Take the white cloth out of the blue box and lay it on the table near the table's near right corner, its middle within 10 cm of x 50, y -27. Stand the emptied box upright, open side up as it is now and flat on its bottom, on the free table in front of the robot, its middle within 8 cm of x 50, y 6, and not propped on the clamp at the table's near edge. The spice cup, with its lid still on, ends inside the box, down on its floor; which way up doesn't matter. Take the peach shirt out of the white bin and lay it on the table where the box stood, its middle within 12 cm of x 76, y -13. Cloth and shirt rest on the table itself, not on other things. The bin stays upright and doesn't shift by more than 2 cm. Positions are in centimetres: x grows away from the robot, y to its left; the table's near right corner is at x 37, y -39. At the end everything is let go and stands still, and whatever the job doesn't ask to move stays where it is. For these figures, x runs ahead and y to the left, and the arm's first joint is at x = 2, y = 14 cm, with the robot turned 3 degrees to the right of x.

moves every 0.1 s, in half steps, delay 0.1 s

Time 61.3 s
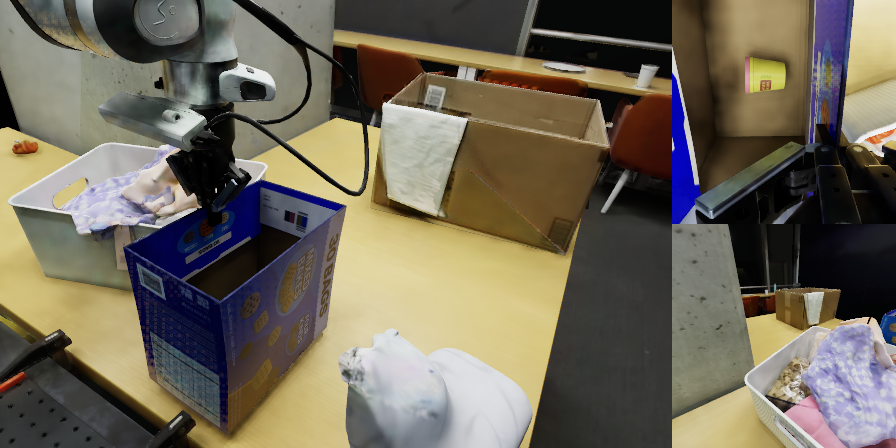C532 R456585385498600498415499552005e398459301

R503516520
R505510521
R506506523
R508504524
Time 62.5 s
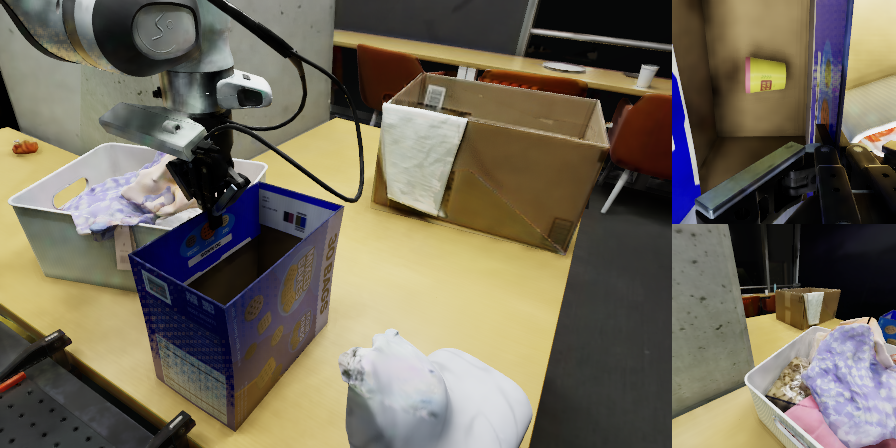C532 R456587387500600501414500551005e399460302

hold
hold
hold
R496498498
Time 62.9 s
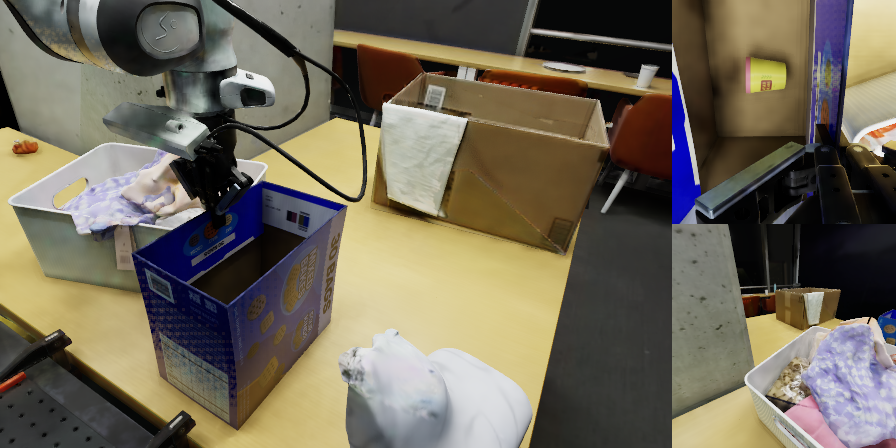C532 R457587387500600501414500552005e399460302

R496498498
R496498498
hold
R499498497
R499498497
R499498497
R499498497
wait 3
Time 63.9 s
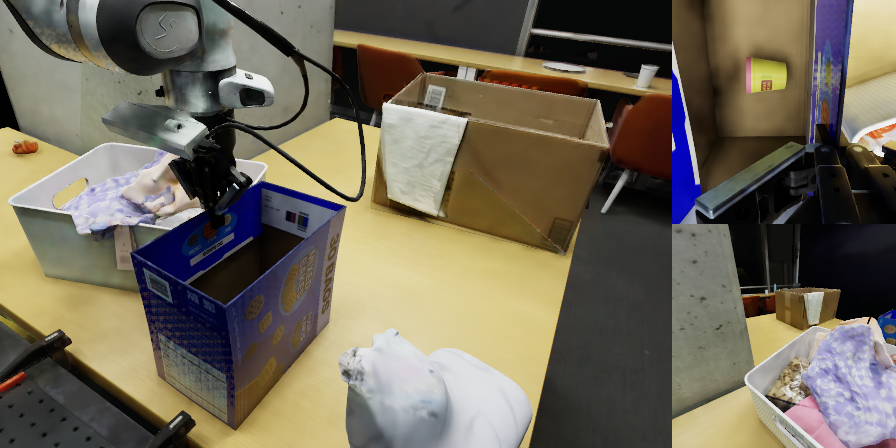C532 R457587387500600500414500552005e399460302

hold
hold
R499500497500500500535
R499500497500500500535
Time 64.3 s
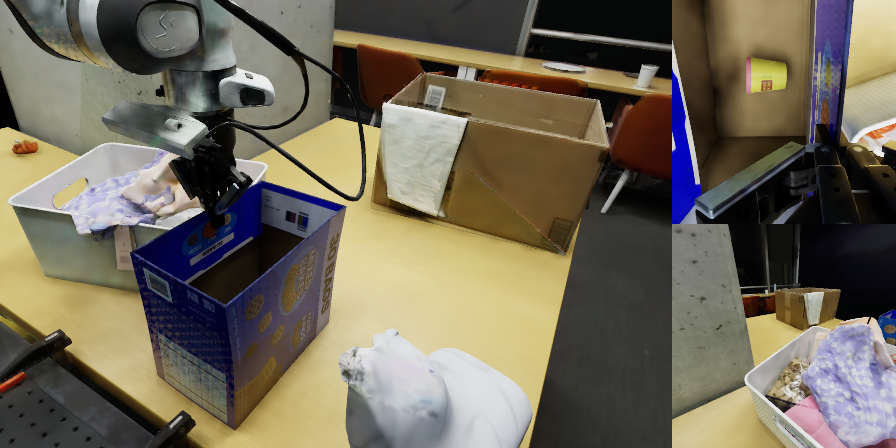C532 R457587387500600500414500552007e399460302

R499500497500500500532
R497502496498500499523
R497502496498500499513
R497504496
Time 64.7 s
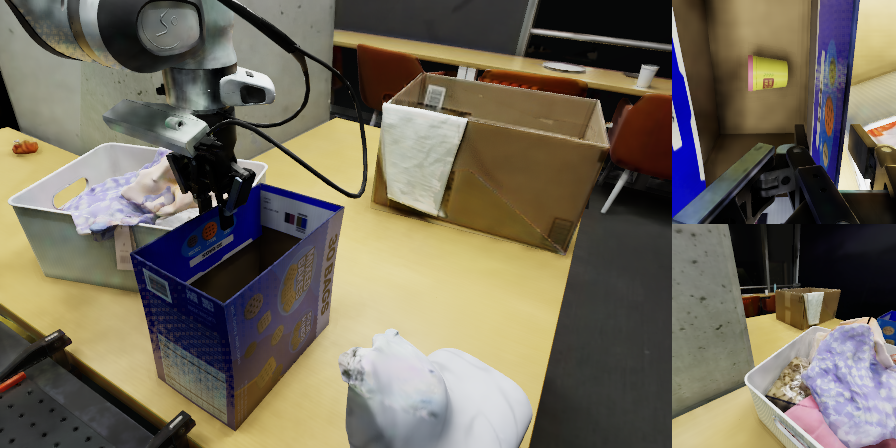C532 R457586387500600500414500552040e399460302

R496502498
R496502498
R496502498
R496502498
R496502498
R496502498
R496502498
R496502498
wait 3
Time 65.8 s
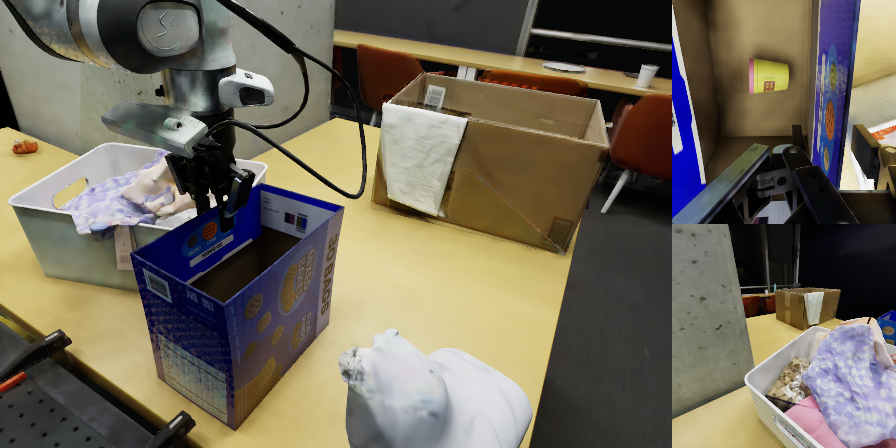C532 R456587387500600499414501552040e398460301

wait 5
R501458503
R501418503
R484394523499492502512
R465384547501486503512
R448410570501478503522
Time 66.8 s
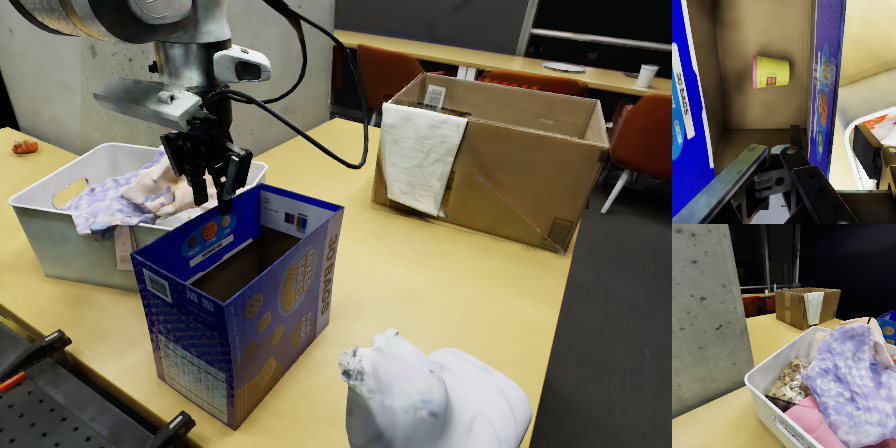C532 R455575388502600500414502550052e395458299

R440442582500472504512
R443468581499472506512
R449482582498472508514
R455486583498470508512
